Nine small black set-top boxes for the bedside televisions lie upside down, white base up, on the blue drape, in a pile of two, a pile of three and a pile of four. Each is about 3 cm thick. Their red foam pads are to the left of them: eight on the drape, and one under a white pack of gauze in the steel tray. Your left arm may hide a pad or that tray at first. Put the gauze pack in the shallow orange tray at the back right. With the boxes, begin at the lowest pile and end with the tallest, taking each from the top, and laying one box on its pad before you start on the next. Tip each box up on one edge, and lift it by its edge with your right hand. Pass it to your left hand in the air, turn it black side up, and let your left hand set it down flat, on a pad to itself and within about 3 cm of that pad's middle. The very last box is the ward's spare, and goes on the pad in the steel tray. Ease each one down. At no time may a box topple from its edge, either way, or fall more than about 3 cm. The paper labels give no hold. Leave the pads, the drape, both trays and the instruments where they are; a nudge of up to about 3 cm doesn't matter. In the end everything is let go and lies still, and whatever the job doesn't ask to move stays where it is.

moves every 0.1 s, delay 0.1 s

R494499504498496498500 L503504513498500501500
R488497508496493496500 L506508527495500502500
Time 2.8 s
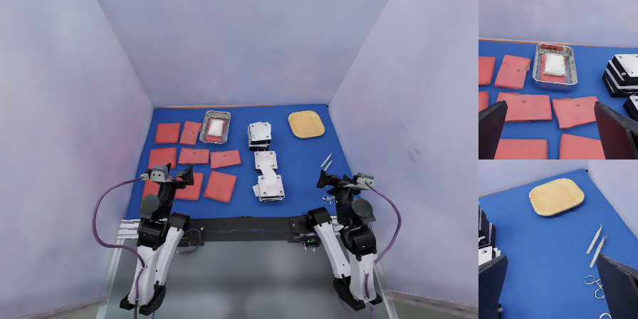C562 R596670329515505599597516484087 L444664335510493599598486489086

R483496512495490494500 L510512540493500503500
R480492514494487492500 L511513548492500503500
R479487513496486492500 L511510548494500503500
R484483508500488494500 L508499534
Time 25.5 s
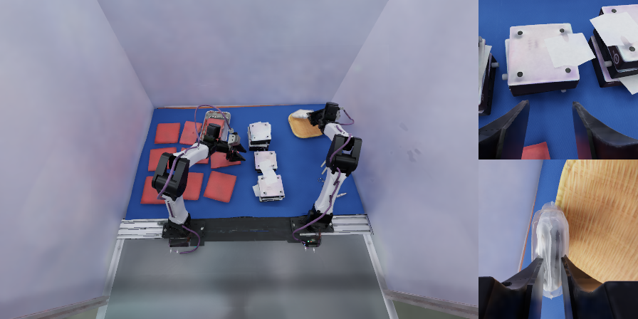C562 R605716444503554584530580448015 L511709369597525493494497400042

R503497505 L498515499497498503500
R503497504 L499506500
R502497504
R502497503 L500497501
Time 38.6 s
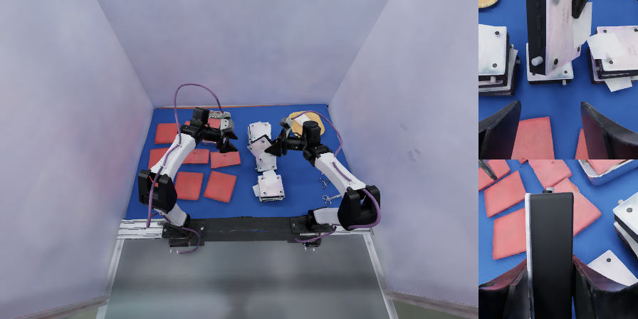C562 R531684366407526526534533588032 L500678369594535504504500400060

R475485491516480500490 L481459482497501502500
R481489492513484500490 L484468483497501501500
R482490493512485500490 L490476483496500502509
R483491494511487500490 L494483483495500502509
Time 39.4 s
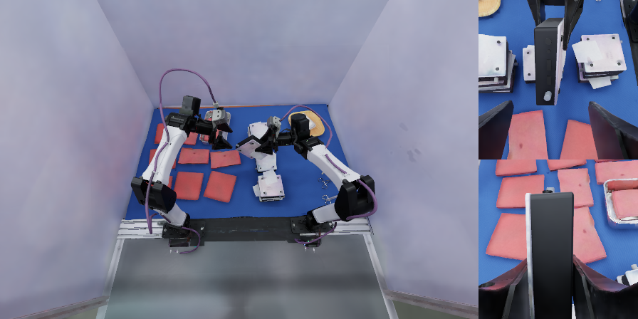C562 R519678364402522504506507600032 L495662364593536503503499400074

R493497496503494500490 L504499493
R493498496503494500490 L505503494
R493498496502494500490 L505506496
R494496496502495500490 L504506498
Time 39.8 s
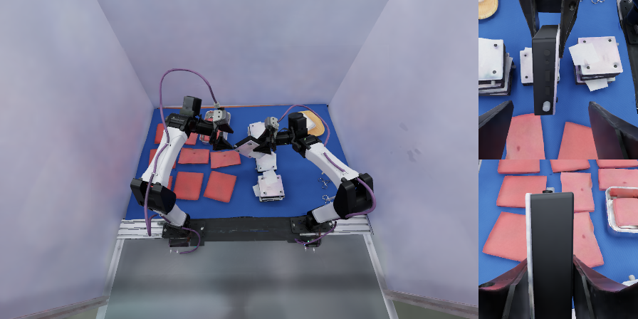C562 R517678363402522501501502600032 L497662362594535502502499400074

R495496496501496500490 L502503500500498502500
R498496496 L500501500500497502500
R498497497 L499500500500497502500
R499497497 L499501499500497502500
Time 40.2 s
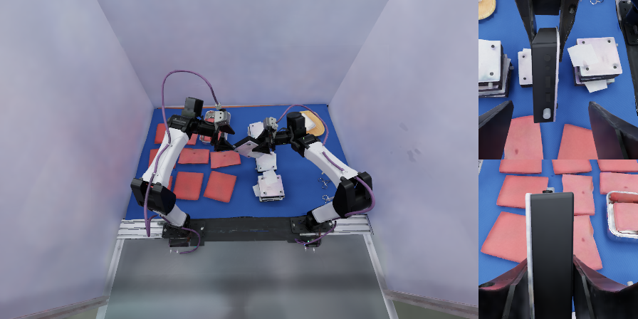C562 R516677363402521499499500600032 L498663362594535501502499400074

R499498497 L499501499499498503500
R499498497 L499501499500498502500
R499499497
hold
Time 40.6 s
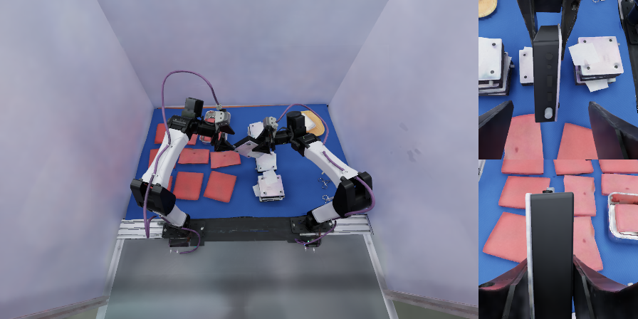C562 R516677363402521497497500600032 L498663362593536503503499400074

hold
hold
hold
hold
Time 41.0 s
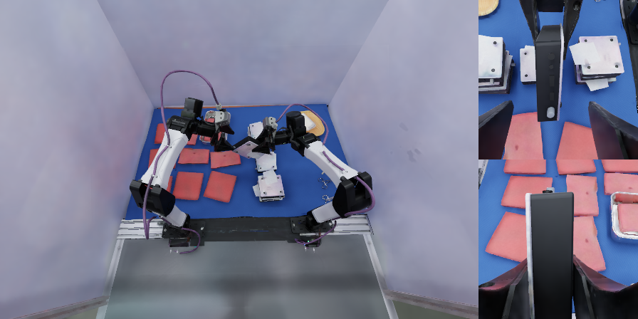C562 R516677362402522497497501600032 L497663362593537504504499400074

hold
R492493502503500502490 L505504501502500503500
R485486503505500504490 L509506502504500505500
R478479503508500506490 L512507503507500507493
R475473505509502508490 L513507505508500507493
R481476507508503507490 L509506508508499506479
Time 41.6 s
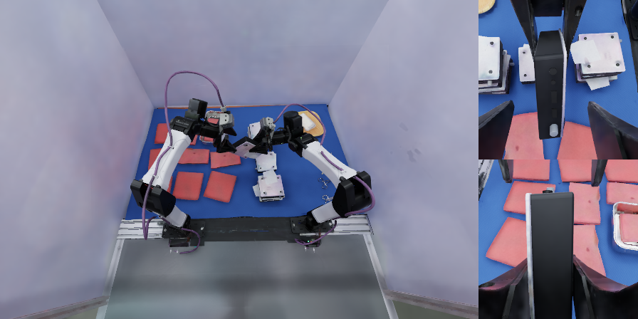C562 R511674361402519494493498600032 L500664361591541503503501400071

R487479510507505506490 L505504509507498505484
R493485511505505504490 L502502509506498503473
R496489511503506503490 L500501508505499502483
R497492509502505502490 L501500507504499501472
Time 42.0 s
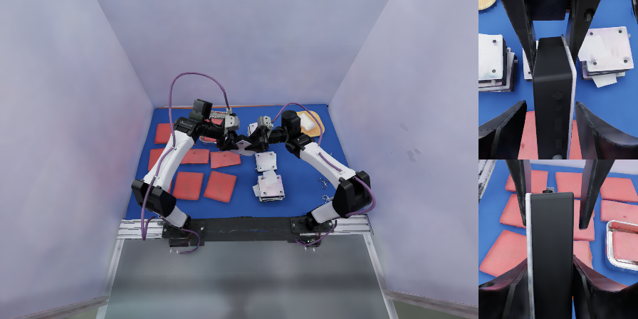C562 R507670361401515494493492599032 L502666362589545506503506400043

R497493507501504502490 L501500506503500501482
R498493505501503502514 L501500506503500501484
R499493505501503502500 L501500506503500501485
R500492504501503502520 L501500505503500500485
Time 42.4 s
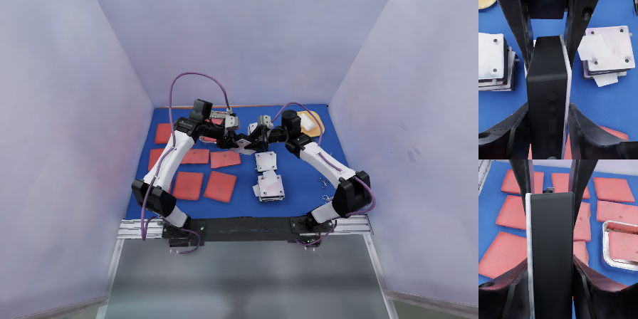C562 R507669362401514496494491599038 L502666362589546506504506400032

R501493504501503501509 L501498504
R511484503501503501522 L494498502
R520476502501503501517 L485499500
R530468500500503501516 L471499499
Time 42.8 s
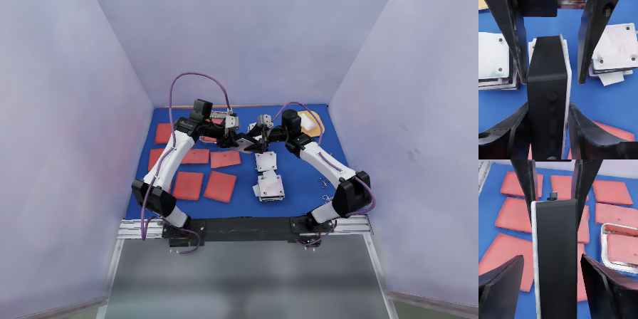C562 R507668362401513496494491599062 L502666363588546508504510401032

R537464498500503500505 L458499497
R530470495 L464498493497501498490
R521481493496504500495 L466498497499502500490
R514495493490506499495 L469499501501502501490
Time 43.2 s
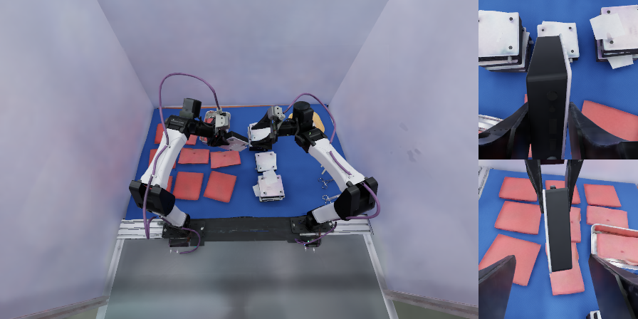C562 R515658363401512498497489599071 L491668366587548512507512401032

R513502496486509499500 L467500506503501502490
R516506500483512498493 L462507513503499503490
R519510502482514498493 L461511515502499504490
R521513504481515498494 L462512517503499505490
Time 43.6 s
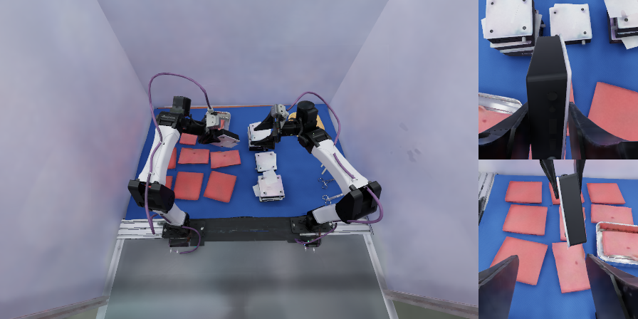C562 R517656362401512500500497600063 L481668370584551516507519402032

R518514504484513498500 L471509511502499504490
R519516505484514498493 L470509511502498505490
R521519505484514498493 L468509513503498506490
R525522506482516498495 L461511519504497507490
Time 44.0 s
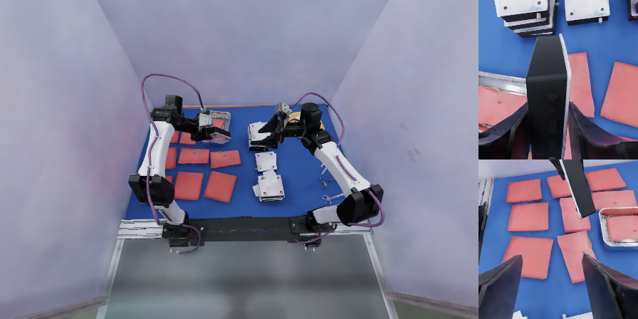C562 R521659363401513507508510599057 L472671376581554520508525403032

R521518505485514498500 L467511515502497506490
R522520505485514498493 L467513514502496506490
R523523505484514498493 L467512515502496506490
R527529506482515498495 L462512519504496507490
